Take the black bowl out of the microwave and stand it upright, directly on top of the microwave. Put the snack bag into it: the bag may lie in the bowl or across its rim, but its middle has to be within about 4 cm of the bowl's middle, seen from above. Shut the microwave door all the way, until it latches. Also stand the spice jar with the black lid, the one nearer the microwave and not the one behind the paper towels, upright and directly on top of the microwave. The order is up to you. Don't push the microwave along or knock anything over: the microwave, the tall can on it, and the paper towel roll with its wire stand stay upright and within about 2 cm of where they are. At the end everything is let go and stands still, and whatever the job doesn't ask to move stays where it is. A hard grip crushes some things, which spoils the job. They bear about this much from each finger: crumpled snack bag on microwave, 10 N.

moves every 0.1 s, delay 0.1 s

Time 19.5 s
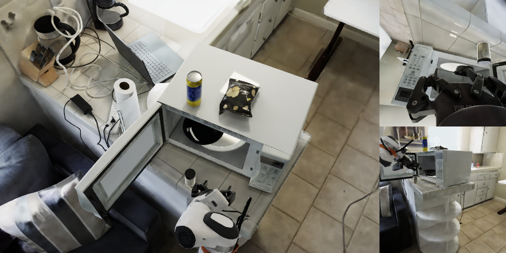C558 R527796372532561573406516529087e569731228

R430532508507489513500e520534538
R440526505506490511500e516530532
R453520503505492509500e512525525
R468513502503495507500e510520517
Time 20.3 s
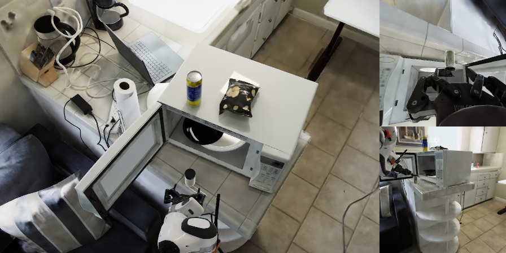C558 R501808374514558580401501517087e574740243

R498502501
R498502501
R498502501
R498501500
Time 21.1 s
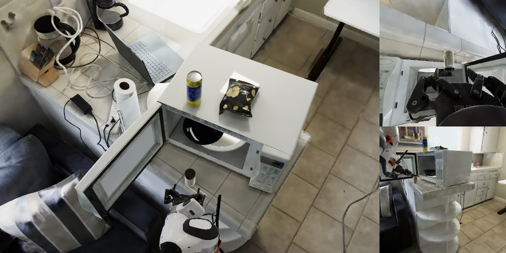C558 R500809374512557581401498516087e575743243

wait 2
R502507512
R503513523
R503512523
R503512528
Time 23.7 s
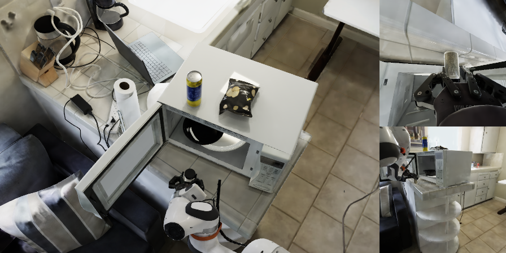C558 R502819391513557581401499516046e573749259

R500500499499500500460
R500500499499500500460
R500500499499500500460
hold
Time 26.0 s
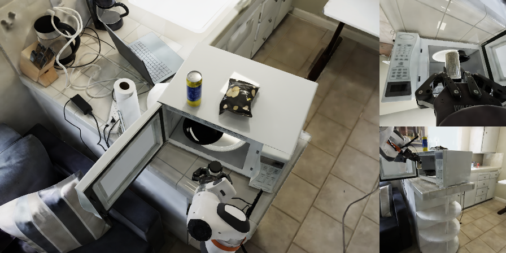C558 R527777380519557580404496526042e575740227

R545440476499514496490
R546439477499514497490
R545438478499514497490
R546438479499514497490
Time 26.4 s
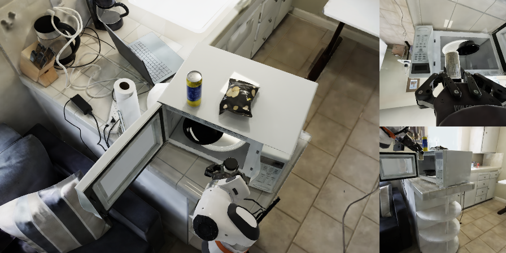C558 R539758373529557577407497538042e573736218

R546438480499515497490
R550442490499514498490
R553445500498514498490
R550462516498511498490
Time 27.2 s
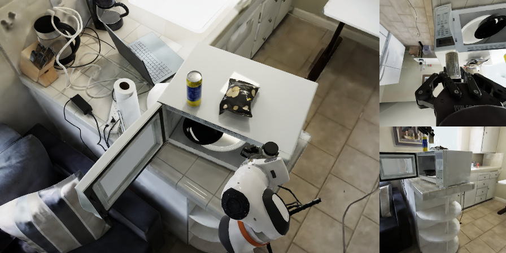C558 R566732374542558570416496554042e569732219

R523495539500503496490
R528495543500503496490
R524494537501503496490
R525492538501503495490
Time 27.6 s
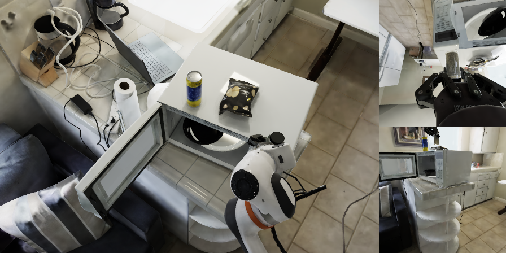C558 R572733383542560568416496555042e569731228

R526491540502502495490
R529491544502502495490
R524491537502502495490
R525490538502503495490
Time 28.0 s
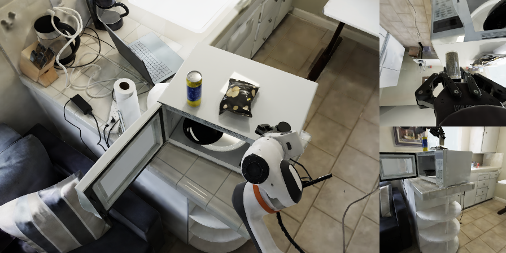C558 R579734394542560568416496555042e569732237

R526489539502503494490
R529489543502503494490
R524488536502502494490
R525487537502502495490
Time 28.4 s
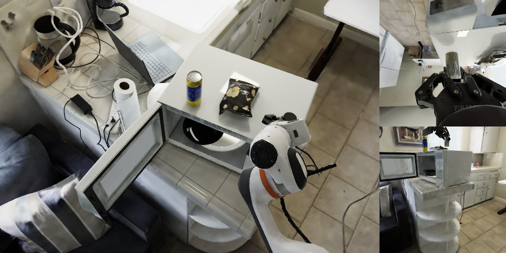C558 R585736404542561568416497555042e568734247

R527486538503502495490
R530487542503502496490
R525488536503502496490
R525490538503502497490
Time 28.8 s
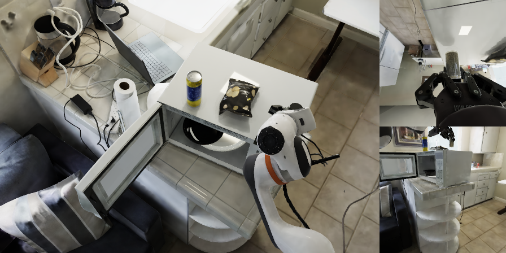C558 R592736413543560567417498555042e566736257

R526491540503501497490
R523489533503501497490
R523490533503501497490
R523490532503502496490
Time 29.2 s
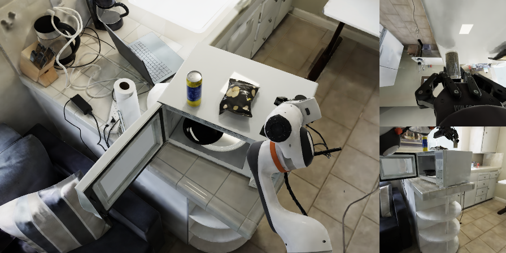C558 R597737423543560567417498555042e562741268

R519487525503502496490
R518489523503502496490
R517490521503502497490
R517490518504503496490
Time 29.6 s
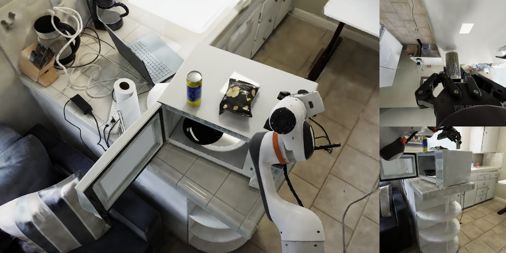C558 R601739430542561567416498555042e559745277

R514492513504503496490
R510493508504503496490
R508493504503502496490
R507491501503502496490
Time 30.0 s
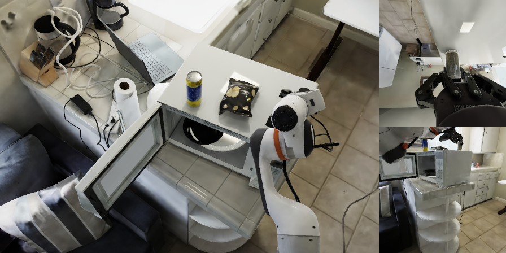C558 R604741433543560568416498555042e556748281

R506494501502503496490
R506497500502503496490
R506500500502503497490
R505502500502503497490
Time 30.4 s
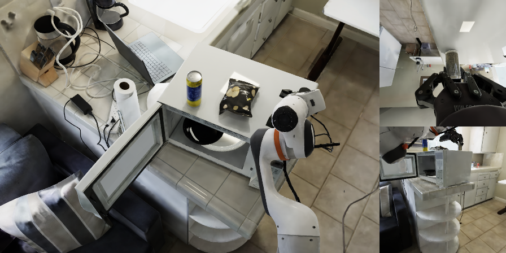C558 R604742434543559568416498554042e556748281

R505502499502503497490
R505502499501503497490
R504502499501503497490
R504502498501503498490
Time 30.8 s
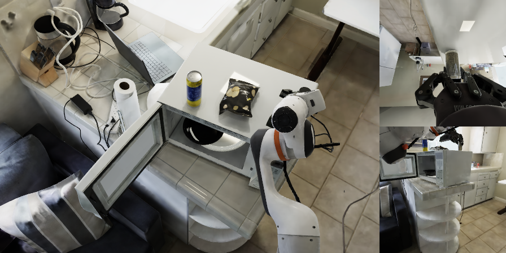C558 R604742434543559569416498554042e556748281

R504502498501503498490
R504502498501503498490
R504502498501503498490
R504502498501503499490
R503502498
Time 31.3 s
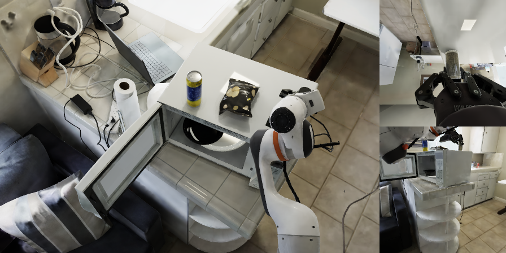C558 R605741434545557569417499555042e557749281

R503502498
R502502498
R502502498
R502502498
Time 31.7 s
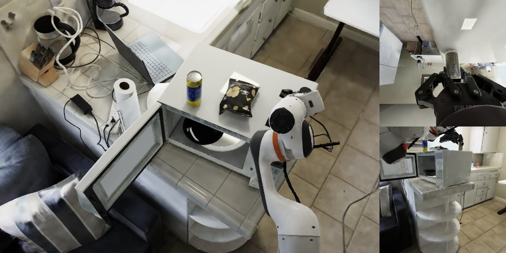C558 R605742434545557569417498556042e557749281

R502502498
R502502498
R502502498
R502502498
R502502498
R501501499499501500528
R500500500499501500528
R500500500499501500528
R498496500500500500522
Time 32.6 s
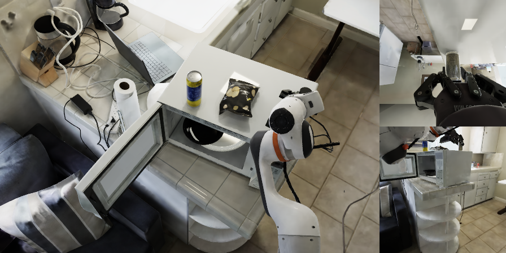C558 R605743434546557568417499556053e557749281

R485476483500500499513
R474459466500499498505
R467456454498497495500
R466460446495496492500
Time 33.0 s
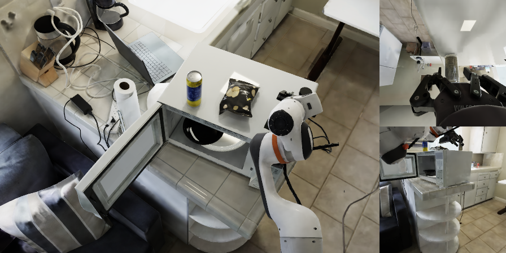C558 R603742432544557569416499555070e560748277

R464470444493494491500
R470482458494496493500
R470488459493495492500
R468490459491493491500
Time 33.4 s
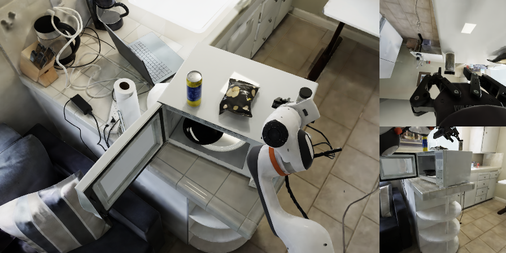C558 R596735420545556569414508550070e565740263

R465489456490491490500
R464487452489490488500
R464486450489489486500
R465487450489489485500
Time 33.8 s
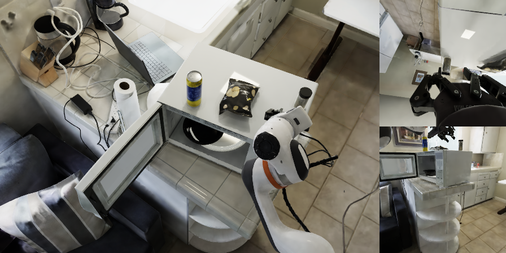C558 R588735409544557569411518542070e568736252

R465488451488488485500
R465489451488488485500
R465489453488488486500
R465489453488488486500
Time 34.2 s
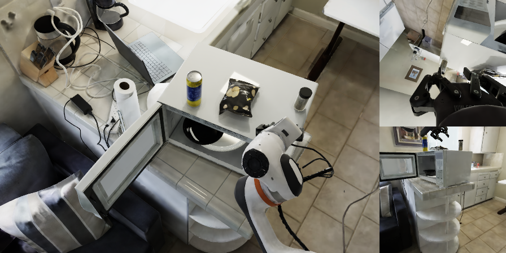C558 R580734396544558569410533530070e569732239

R464490454488488485500
R466490456489488486500
R463495460489486485500
R461499463489484484500
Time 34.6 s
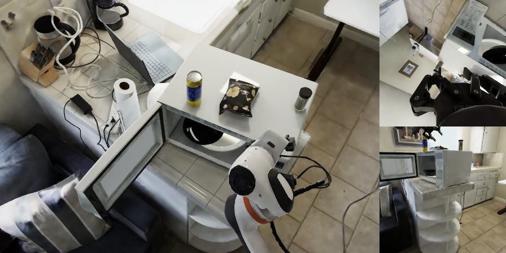C558 R571733384545558568413547518070e568730229

R466500471491486487500
R464507478492485487470
R462512484493483486470
R468510489494485488473
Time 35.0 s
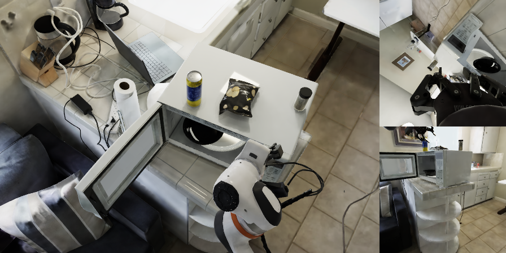C558 R562737377545558569419559503063e567729222

R468512496497484488482
R469513503499483487491
R470513507500483488500
R469518511500482487500
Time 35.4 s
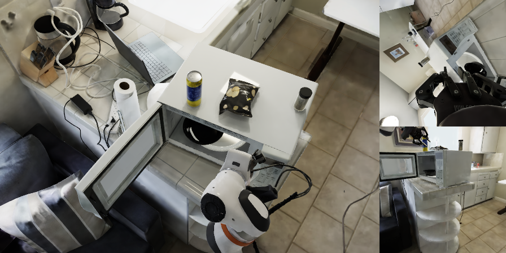C558 R553744376542556571427567490040e568731220

R468520514500482487500
R469519516500482487500
R467520518500482488500
R465520520500482487500
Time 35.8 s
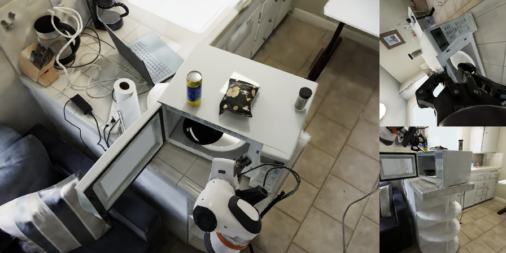C558 R544754378537552577437575479040e569732221

R466518520500482488500
R466519521500482487500
R466519522500482487500
R468518522500483487500
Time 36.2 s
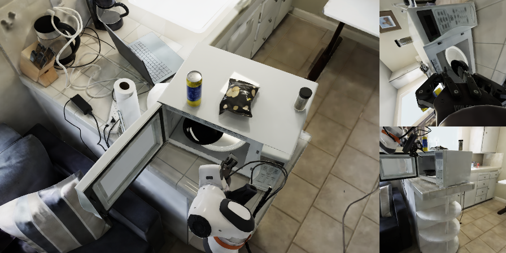C558 R535764382529549582449581470040e571733225

R467519523500483486500
R467519524500483485500
R469517523500484485500
R469518524501484485500
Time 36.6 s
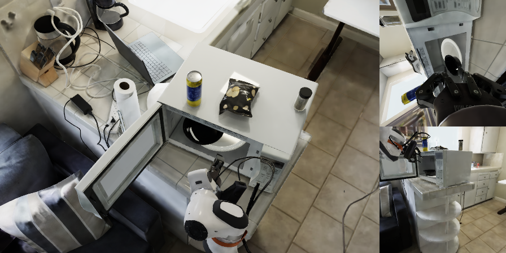C558 R525774386521547585464585462040e572735231

R469518525501484485500
R470518527501485486500
R476519532502487487500
R481519538503488488500
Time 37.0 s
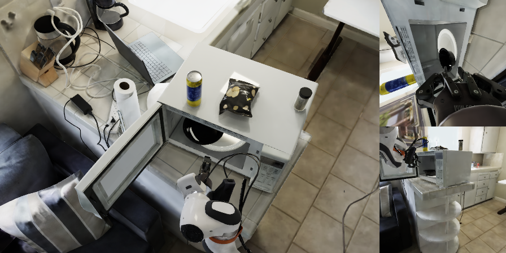C558 R516785389513546588479588457040e572736238

R485517541504490489500
R490509536504492491500
R495504536505495494500
R499499534506497496500
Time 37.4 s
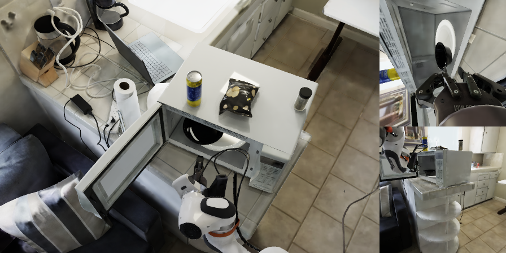C558 R512795396509545589492589456040e571738248

R501498533506498498500
R501497531505499500500
R500495529505499501500
R500493527505499501500
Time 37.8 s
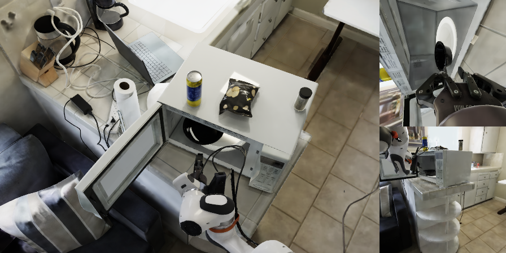C558 R512800400509542590495591458040e571741253

R500492525505499501500
R500491524504499500500
R500491524504500500500
R500491524504500500500
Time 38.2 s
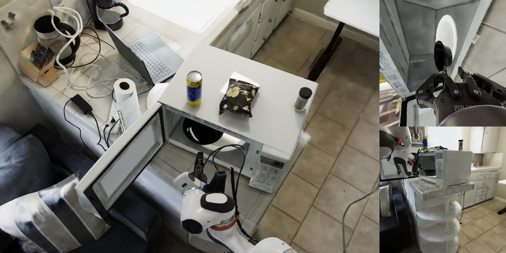C558 R513802403509541591495591459040e572744255

R500489522504500500500
R500487520504500500500
R500486518504500501500
R500485517504500500500
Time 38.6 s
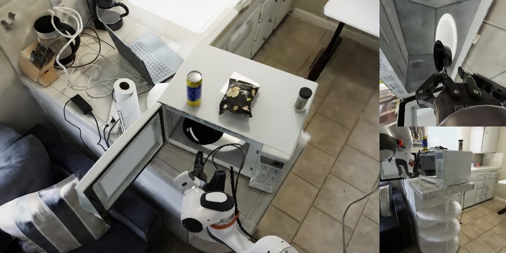C558 R512803405508540591496591460040e572745257

R500485516504500500500
R500485516503500500500
R500487514
R499490510
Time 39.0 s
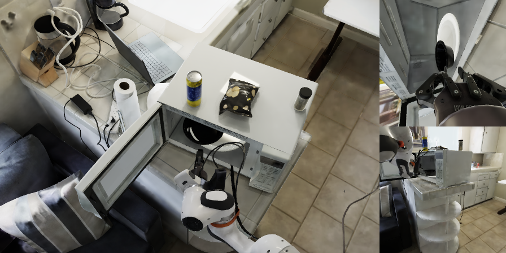C558 R513802407509539592495592462040e572746258

R499494505
R500498501
hold
R501501498
